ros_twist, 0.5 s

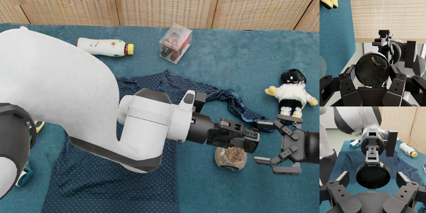R 329 -292 202, 14 94 -30, 99 -15 1, 85. L 330 -270 194, -14 -99 -9, -1 -8 100, 61. Camera 87 -69 867, 43 4 -90, 9 -100 0

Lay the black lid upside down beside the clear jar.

right_twist: {linear: {x: 0.000, y: 0.006, z: -0.002}, angular: {x: -0.01, y: 0.01, z: 0.00}}
right_gripper: {position: 0.040}
left_twist: {linear: {x: 0.000, y: 0.000, z: 0.000}, angular: {x: 0.00, y: 0.00, z: 0.00}}
left_gripper: {position: 0.021}
